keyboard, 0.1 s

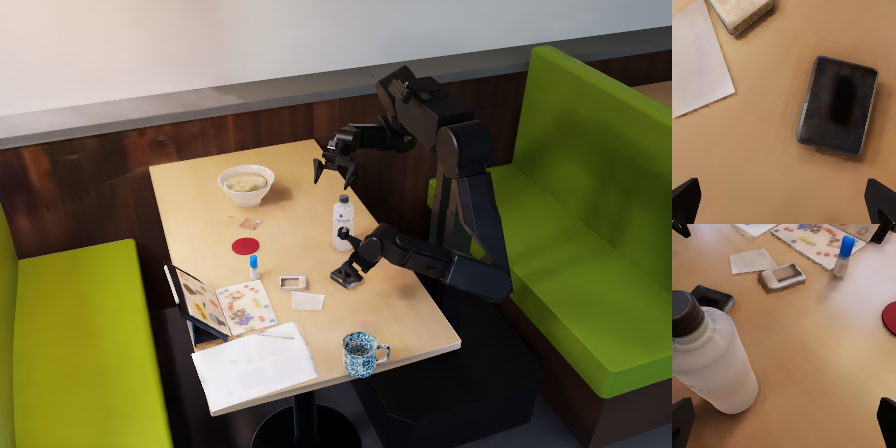R -17 1044 1755, -31 54 -78, -93 1 38, 99. L 52 1137 1421, -41 88 25, 53 0 85, 91. Camera 1225, 0 56 83, 100 0 0

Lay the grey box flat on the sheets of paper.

R> d12 r1 s4 q3 L> a2 f2 w13 k2 e4 l2 x1
